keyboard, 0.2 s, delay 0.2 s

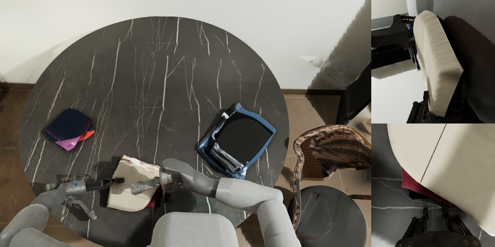R -64 1226 314, -13 99 -2, -17 0 99, 23. L -246 1196 362, 93 27 26, -29 96 4, 33. Camera 1240, 2 88 47, 100 -2 0

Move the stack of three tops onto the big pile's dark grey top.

L> r1 s3 q1 x6
